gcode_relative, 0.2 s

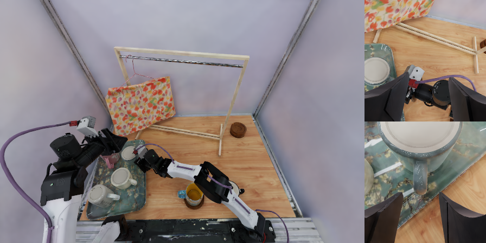R 331 258 66, 44 77 -45, 87 -50 0, 51. L 286 275 381, 92 -28 -29, -16 -91 39, 56. Camera -55 1 873, 66 1 -75, -1 -100 -3

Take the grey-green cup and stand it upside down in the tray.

T1 G91 G1 X-7.1 Y-12.6 Z10.9 A-0.3 B0.0 C-0.1 S52.0
T2 G91 G1 X0.0 Y0.0 Z0.0 A0.0 B0.0 C0.0 S56.1
